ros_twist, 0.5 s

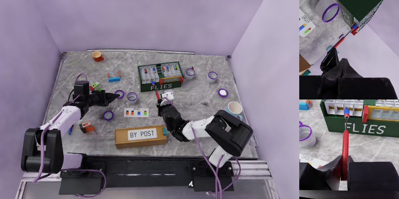R 325 -66 107, 94 25 -22, 26 -97 1, 12. L 332 159 161, 59 -59 -55, 71 6 70, 0. Camera -164 16 965, 51 -3 -86, -1 -100 2

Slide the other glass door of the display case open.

right_twist: {linear: {x: 0.013, y: 0.004, z: 0.000}, angular: {x: 0.00, y: 0.00, z: -0.01}}
right_gripper: {position: 0.000}
left_twist: {linear: {x: 0.000, y: 0.000, z: 0.000}, angular: {x: 0.00, y: 0.00, z: 0.00}}
left_gripper: {position: 0.000}
